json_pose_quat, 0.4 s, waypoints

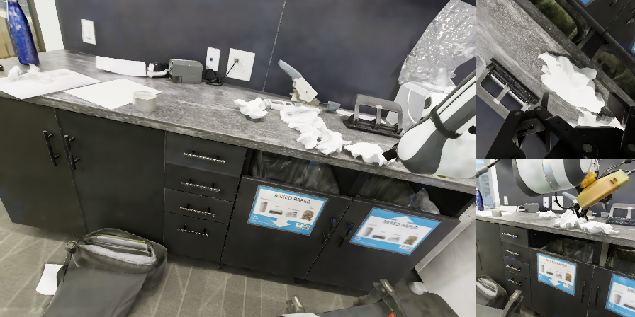R 533 -283 99, 63 -35 -70, -17 81 -56, 80. Camera 26 377 372, 80 -26 -54, -18 -97 18
{"arm": {"position": [0.533, -0.283, 0.099], "rotation": [0.299, -0.175, 0.904, -0.250], "gripper": 0.080}}

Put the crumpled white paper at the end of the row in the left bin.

{"arm": {"position": [0.569, -0.299, 0.039], "rotation": [0.301, -0.177, 0.901, -0.258]}}
